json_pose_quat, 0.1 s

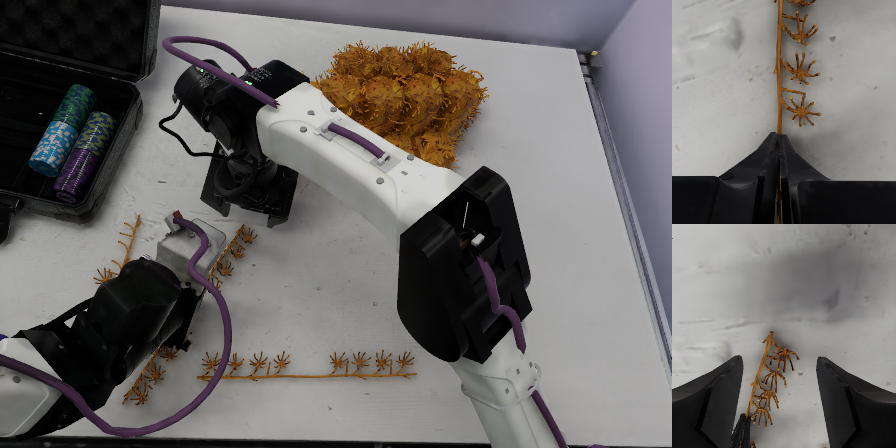R 379 10 52, 28 -5 -96, -23 -97 -2, 55. L 271 79 19, 72 -39 -58, -49 -87 -2, 3. Camera 3 1 717, 47 -14 -87, -5 -99 13
{"right": {"position": [0.379, 0.010, 0.052], "rotation": [0.008, 0.983, -0.115, 0.144], "gripper": 0.055}, "left": {"position": [0.271, 0.079, 0.019], "rotation": [0.107, 0.859, -0.228, 0.445], "gripper": 0.003}}

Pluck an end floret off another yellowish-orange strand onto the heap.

{"right": {"position": [0.370, 0.003, 0.044], "rotation": [0.026, 0.985, -0.112, 0.128]}, "left": {"position": [0.274, 0.076, 0.023], "rotation": [0.116, 0.855, -0.222, 0.454], "gripper": 0.000}}
